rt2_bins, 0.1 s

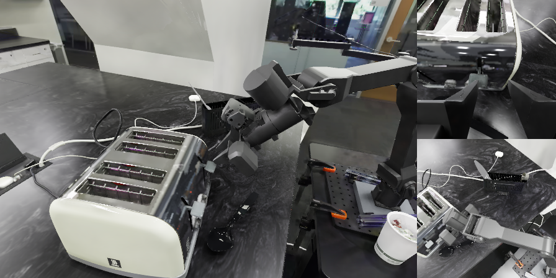R 468 225 157, 71 13 -69, 18 -98 1, 43. Camera 361 618 468, 27 -79 -55, -94 -34 3

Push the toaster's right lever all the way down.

0 127 129 118 128 127 128 125
